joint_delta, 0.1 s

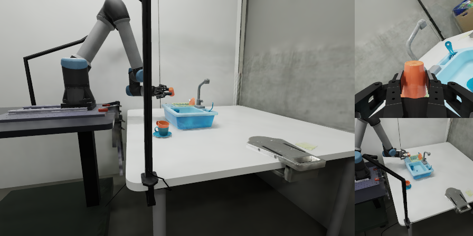R joints -165 -57 129 -72 -232 -144, 532 123 204, 92 -39 0, -32 -75 -59, 34. Camera 254 -1027 290, 27 94 -23, 96 -28 1

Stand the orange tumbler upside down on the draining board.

R501522498479501133466
